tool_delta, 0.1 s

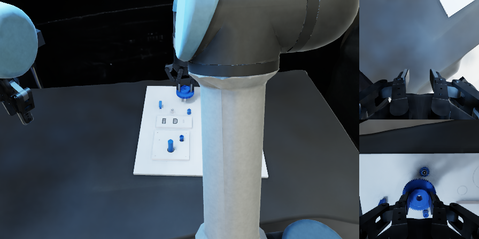R 21 648 758, 0 100 0, 100 0 -3, 31. L -317 412 406, -2 100 0, 82 2 -57, 36. Camera 723, 0 73 68, 100 0 0

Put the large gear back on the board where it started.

R508528505500500500470 L500500500500500500499
